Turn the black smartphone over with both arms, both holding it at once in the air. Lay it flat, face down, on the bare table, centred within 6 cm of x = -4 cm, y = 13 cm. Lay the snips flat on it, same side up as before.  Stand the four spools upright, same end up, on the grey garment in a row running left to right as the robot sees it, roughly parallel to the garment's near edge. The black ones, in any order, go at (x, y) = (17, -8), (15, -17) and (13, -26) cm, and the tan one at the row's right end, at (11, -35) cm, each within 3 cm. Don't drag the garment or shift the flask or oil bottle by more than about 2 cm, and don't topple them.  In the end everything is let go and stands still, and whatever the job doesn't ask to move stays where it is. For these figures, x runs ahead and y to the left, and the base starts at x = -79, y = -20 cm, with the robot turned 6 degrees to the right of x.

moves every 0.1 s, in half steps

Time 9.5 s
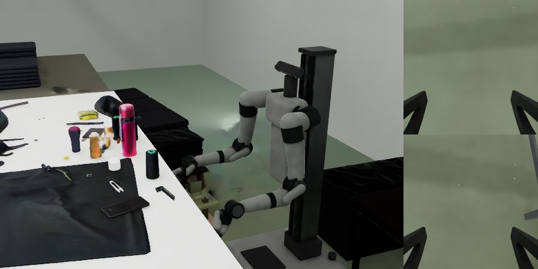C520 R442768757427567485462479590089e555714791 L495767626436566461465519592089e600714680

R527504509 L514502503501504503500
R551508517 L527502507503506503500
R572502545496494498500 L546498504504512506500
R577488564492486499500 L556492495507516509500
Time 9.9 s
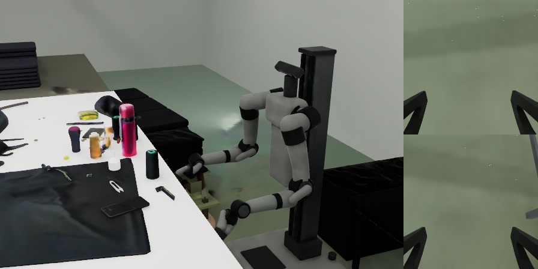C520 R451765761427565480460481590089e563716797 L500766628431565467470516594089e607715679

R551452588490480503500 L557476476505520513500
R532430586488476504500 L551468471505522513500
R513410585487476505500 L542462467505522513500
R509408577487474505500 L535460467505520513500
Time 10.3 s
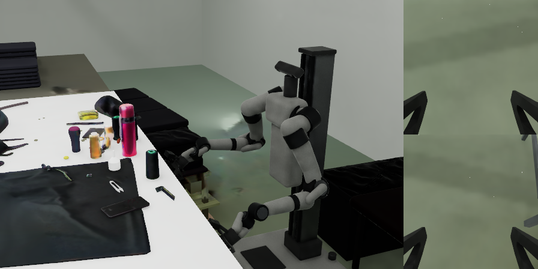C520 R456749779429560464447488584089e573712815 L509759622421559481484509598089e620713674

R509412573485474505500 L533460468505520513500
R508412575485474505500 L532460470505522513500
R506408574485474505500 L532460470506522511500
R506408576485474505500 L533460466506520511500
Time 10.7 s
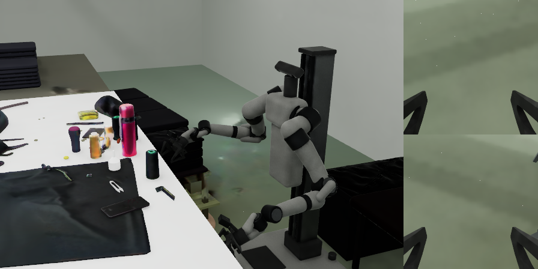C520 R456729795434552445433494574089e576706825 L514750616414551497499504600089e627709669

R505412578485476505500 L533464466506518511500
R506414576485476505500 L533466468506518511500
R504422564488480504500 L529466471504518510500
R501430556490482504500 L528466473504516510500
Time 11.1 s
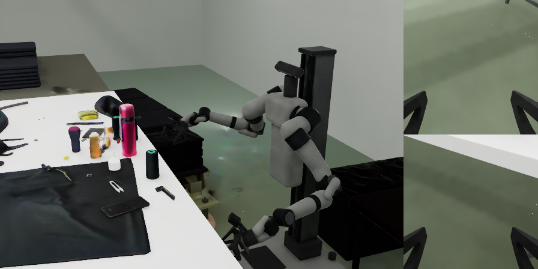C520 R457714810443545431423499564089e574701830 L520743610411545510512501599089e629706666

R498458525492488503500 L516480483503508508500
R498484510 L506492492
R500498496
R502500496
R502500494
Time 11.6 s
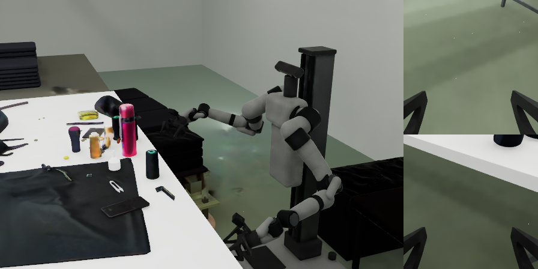C520 R457710813444542429422500562089e573699831 L522741608410543512513501599089e630705665

R502500494
hold
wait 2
R501486498e500486500 L500486500e501486498
R500472500e500472500 L500472500e501472498
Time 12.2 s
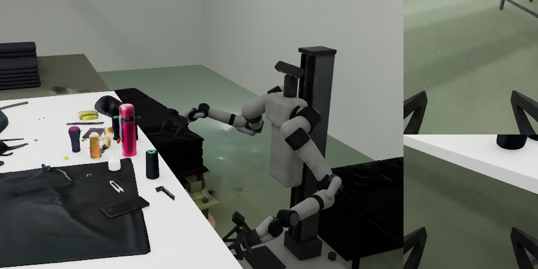C520 R457709811445542428421500561089e573698831 L521740609410541513514500599089e630704664

R499464502e501462498 L501464498e497460501
R498456506e502454496 L502460494e497452503
R498454506e502452496 L502458496e497450501
R498456504e501454498 L501456498e497452501
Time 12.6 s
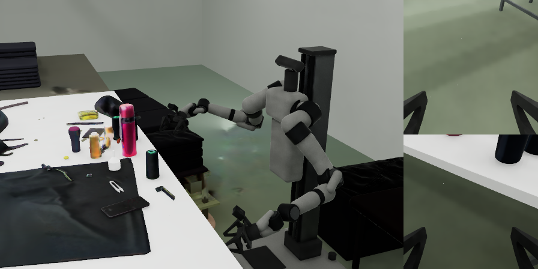C520 R457702811445542428420500561089e572691831 L522733609410542513514500599089e630697664

R501456503e503456499 L501458498e497454501
R500458504e503458499 L501460498e497456501
R500458504e501458498 L501460498e498456499
R500458504e501458498 L501458498e498456499
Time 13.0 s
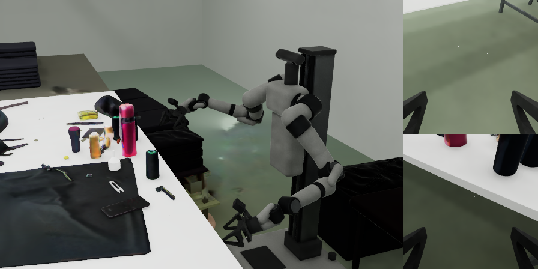C520 R457694811445542428420500561089e572684831 L522726609410542513514500599089e630690665

R500456504e501458498 L501458498e498456499
R500456504e501456498 L500458500e497456501
R500458506e503456499 L500458500e497456501
R500458506e503456499 L501458498e498456499
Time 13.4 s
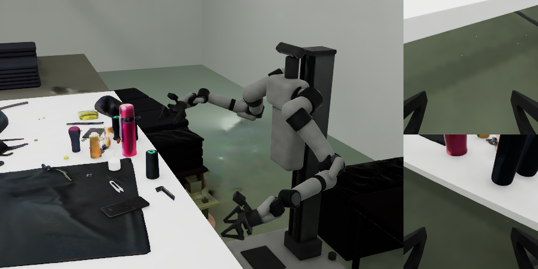C520 R457688811445542428420500560089e572677831 L522719609410542513514500599089e630683665

R498456504e501458498 L501458498e498456499
R500458506e502456496 L501460498e497454501
R499456508e502452496 L502458496e497450503
R500454506e501452498 L502458496e497452501
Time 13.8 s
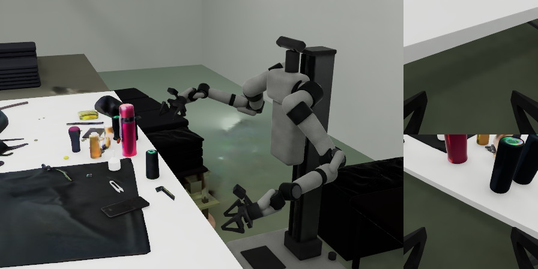C520 R457681811445542428420500560089e573671831 L522712609410542513514500599089e630677664

R498456504e501454498 L500456500e497454501
R500458506e502456496 L501460498e497454501
R499456508e502452494 L502460494e495448502
R498454506e502452496 L502458494e497450503
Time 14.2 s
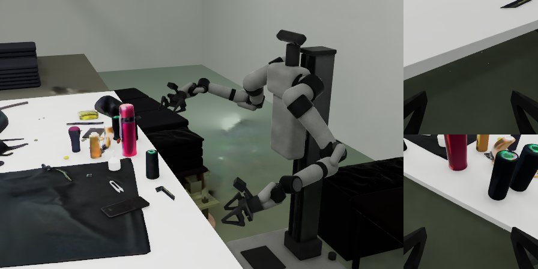C520 R457674811445542428420500561089e573664831 L522706608410542513514500599089e630670664

R499454502e501454498 L500454500e497454501
R498456504e501456498 L500456500e497456501
R498456504e501456498 L500456500e498456499
R498456504e503456499 L501458498e498456499
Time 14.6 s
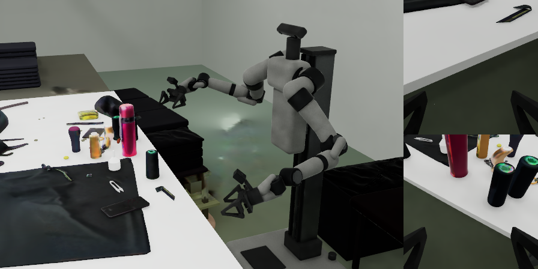C520 R457667811445542427420500560089e572657831 L521698609410541513515500599089e630663664

R500458506e502456496 L500458496e496454500
R499456508e504452495 L505460493e495450502
R500454506e503452497 L502456496e497450501
R498454504e501454498 L500454500e497454501
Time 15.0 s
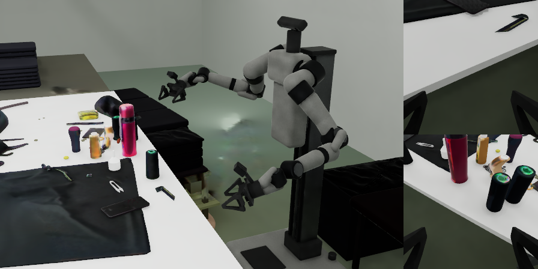C520 R457659811445542428420500561089e572650831 L522691608410542513514500599089e630655665

R498456504e501456498 L500456500e498456499
R498458504e501458498 L500458500e498456499
R500460506e502456496 L501460498e496454500
R499456508e503452497 L502460494e495450502
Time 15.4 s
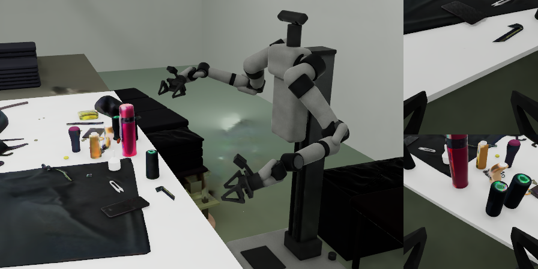C520 R457653811445542428420500560089e572643831 L522684609410542513514500599089e630649664

R500454506e503452497 L502456496e497450501
R500456504e503456499 L501458498e497454501
R500458504e503456499 L501458498e497456501
R498458504e501458498 L501460498e497456501
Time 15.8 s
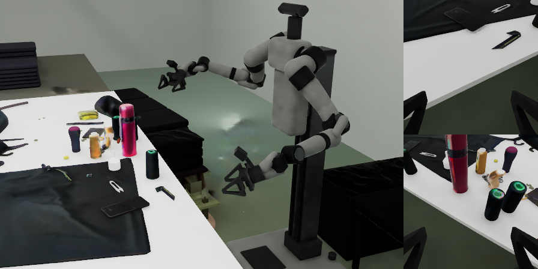C520 R457645811445542428420500560089e572635831 L522677609410542513514500599089e630641665

R498456504e501458498 L500458500e498456499
R498458504e503458499 L500458500e498456499
R500458506e502456496 L501460498e497454501
R500456506e503452497 L502460494e495450502
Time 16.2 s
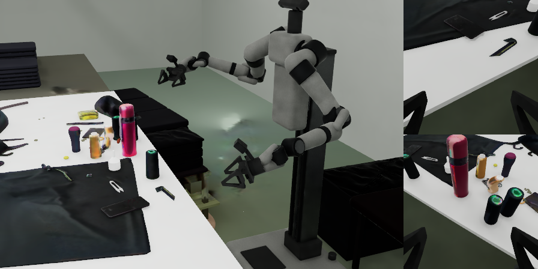C520 R457639811445542428420500560089e572629831 L522671609410542513514500599089e630635664

R500454506e503452497 L502456494e497450501
R500462504e503460499 L498460499e497460501
R500478504e503476499 L500476500e497474501
R500492506e502488496 L501490498e497486501
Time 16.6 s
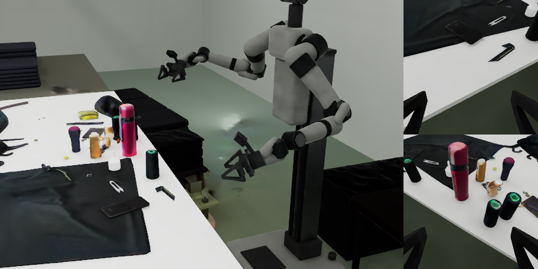C520 R457634811445542427420500560089e572624831 L521665609410542513514500599089e630630664

R499496508e502492496 L502498496e496490500
R499496508e502494496 L502498496e496490500
R499496508e502494496 Le497492501
R497496507 L502500496
R498496506 L502500496
R498496504
R499496502
hold
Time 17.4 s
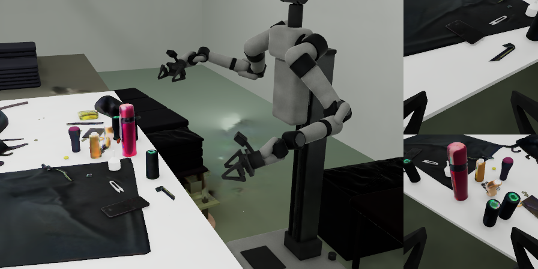C520 R457634812445542428421500561089e572624831 L522665609410542513514500599089e630630664

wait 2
B504503499
B509506499
B513508499
B516510499
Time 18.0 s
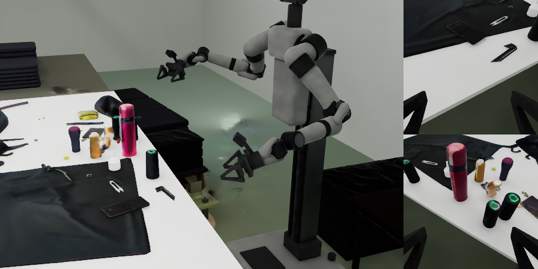C520 R456634810445542428421500561089e571624829 L520665607410542513514500599089e629630663

B516511499
B516511498
B516511499
B517511499
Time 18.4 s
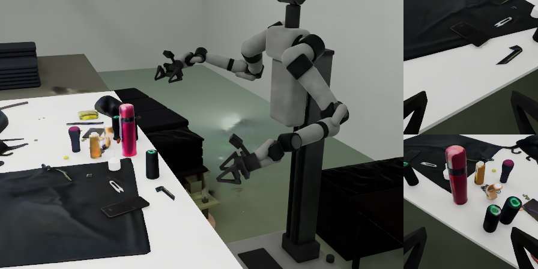C520 R453634806444542428421500561089e569624825 L517665603410542513514500599089e626630658

L500496500 B517511499
B517511499
B517511499
B516510499
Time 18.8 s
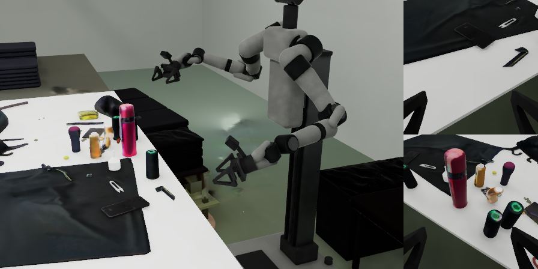C520 R450634802444542428421500561089e566624821 L514665599410542513514500599089e623630654

B516510499
B516510499
B516511498
B517511498
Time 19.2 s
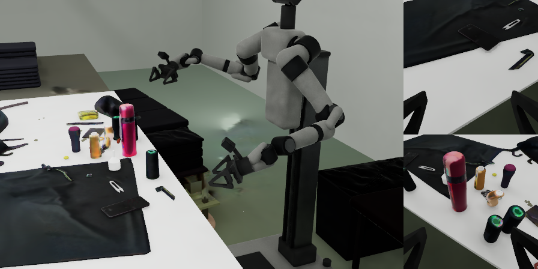C520 R447634799444542428421500562089e563624818 L510665596410542513515500599089e619630650

B517511499
B517511499
B517511499
B516511499
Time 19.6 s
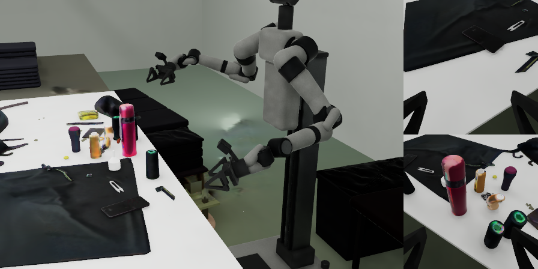C520 R444634795444542429421500562089e560624813 L507665592410542513515500599089e616630646

B516511499
B516511499
B516511499
B517511499
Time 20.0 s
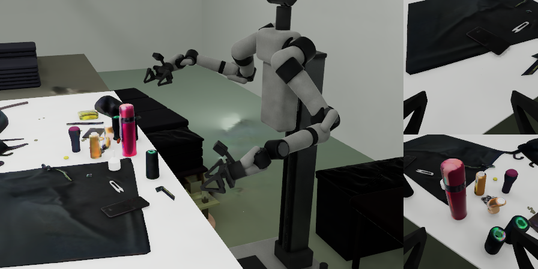C520 R442634791444542429421500562089e557624809 L504665588410542514515500599089e613630642

B517511499
B517510499
B516510499
B516510499
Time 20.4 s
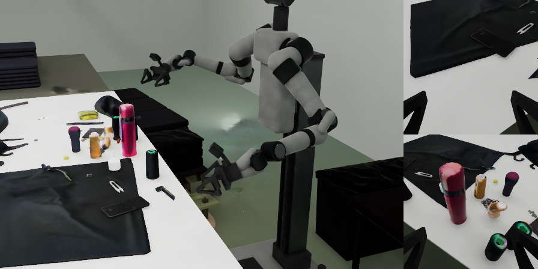C520 R439634788444542429422500562089e554624806 L500665584410542514515500599089e610630638

B516511499
B516511499
B517511499
B517511499
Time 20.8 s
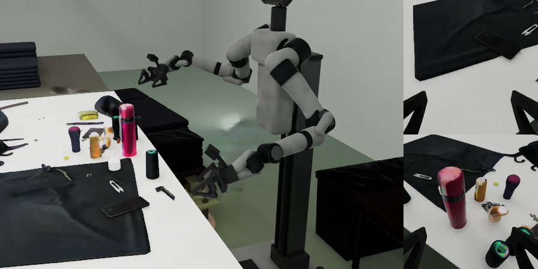C520 R436634784444542429422500562089e551624802 L497665580410542514515500599089e607630634

B517511498
B517511498
B516511499
B516511499
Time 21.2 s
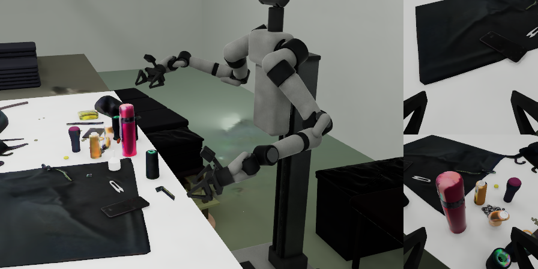C520 R433634780443542429422500562089e548624798 L494665576410542514516500599089e603630630

B516511499
B516511499
B517511499
B517511499
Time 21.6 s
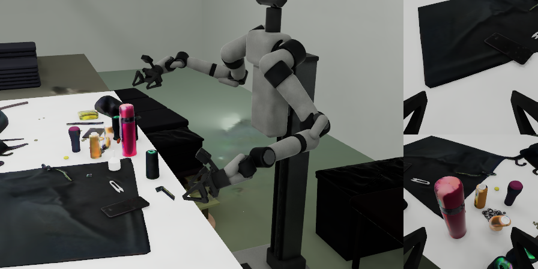C520 R430634776443542429422500562089e545624794 L490665572410542514516500599089e600630626

B517511499
B517510499
B516510499
B516510499
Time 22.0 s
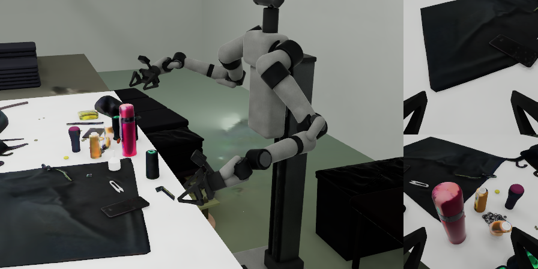C520 R427634773443542429422500563089e542624790 L487665568410542514516500599089e597630622

B516511499
B516511499
B517511499
B517511498
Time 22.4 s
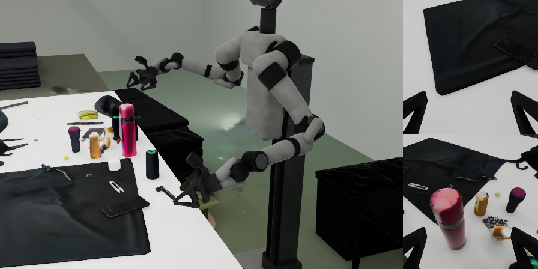C520 R424634769443542429422500563089e540624786 L484665565410542515516500599089e594630618

B517511499
B516511499
B516511499
B516511499
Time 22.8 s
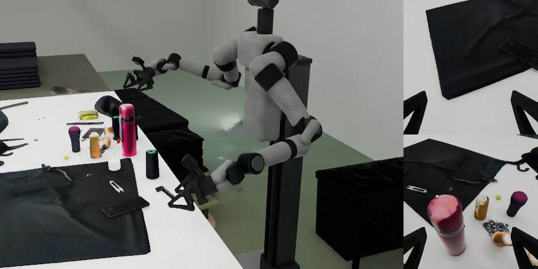C520 R421634765443542429422500563089e537624782 L480665561410542515516500599089e590630614

B516511499
B517511499
B517511499
B517511498
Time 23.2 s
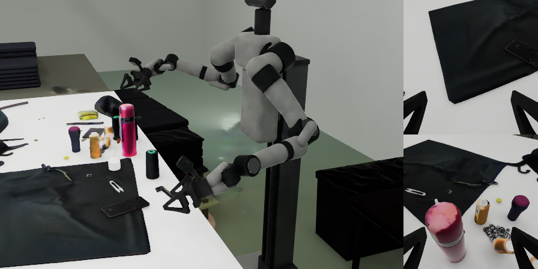C520 R418634761443542429422500563089e534624778 L477665557410542515516500599089e587630610

B517511498
B516510499
B516510499
B516510499
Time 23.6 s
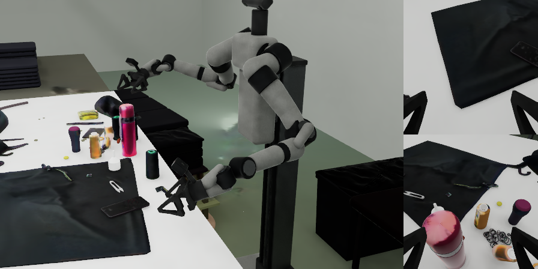C520 R415634758443542430423500563089e531624774 L474665553411542515517500599089e584630605

B516511499
B517511499
B517511499
B517511499
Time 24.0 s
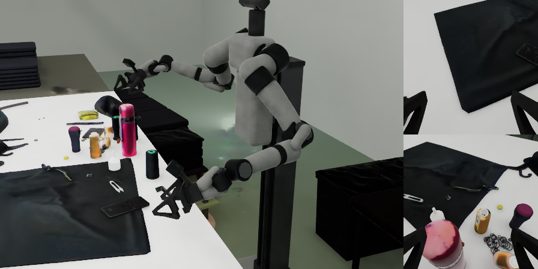C520 R412634754443542430423500563089e528624770 L470665549411542515517500599089e580630601

B517511499
B516511498
B516511499
B516511499
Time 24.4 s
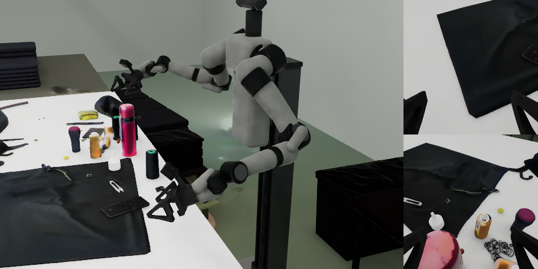C520 R409634750442542430423500564089e525624766 L467665545411542515517500599089e577630597

B516511499
B517511499
B517511499
B517511499
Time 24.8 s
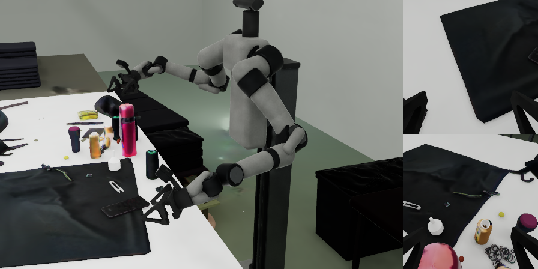C520 R406634746442542430423500564089e522624762 L463665541411542516517500599089e574630593

B516511499
B516510499
B516510499
B516510499
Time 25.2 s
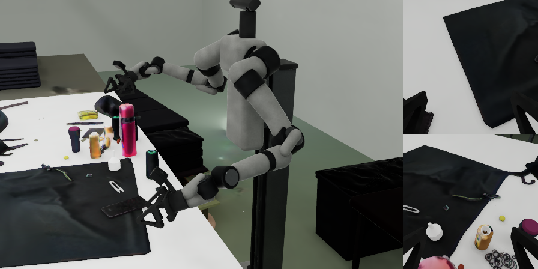C520 R403634743442542430423500564089e519624758 L460665538411542516517500598089e571630589

B517511499
B517511498
B513508499
B508506499
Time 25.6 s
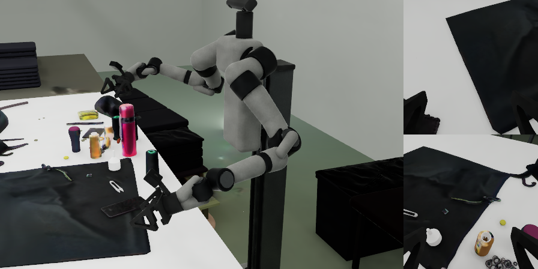C520 R400634740442542430423500564089e516624755 L457665534411542516518500598089e568630586

B504503500
hold
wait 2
L494502521491514497500
L491506543481528495500
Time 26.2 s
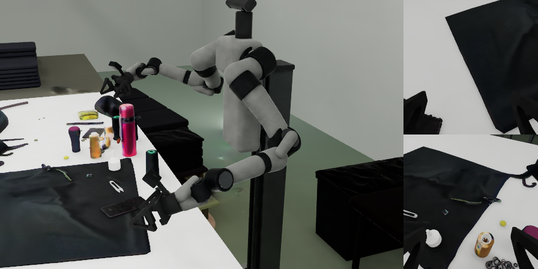C520 R400634739442542430423500564089e516624754 L456666535412544518522504597089e567629584

L486510561476538496500
L486508561476540496500
L487510559475538493500
L484504556474538495500
